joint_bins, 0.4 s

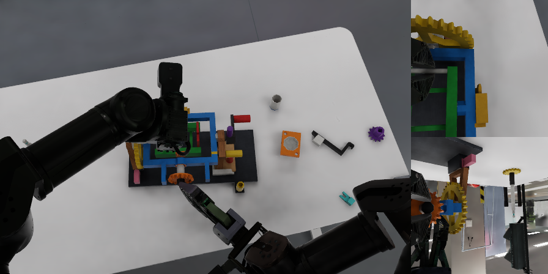R joints -70 -43 132 -126 3 54 -57, 404 -23 151, 80 60 -4, 4 0 100, 18. L joints -96 9 -108 -67 158 37 72, 527 19 157, 25 18 -95, -14 -97 -22, 7. Camera 149 -28 1099, 36 -7 -93, -18 -98 0

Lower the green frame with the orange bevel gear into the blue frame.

126 128 127 132 127 123 130 8 128 128 128 128 128 128 128 0
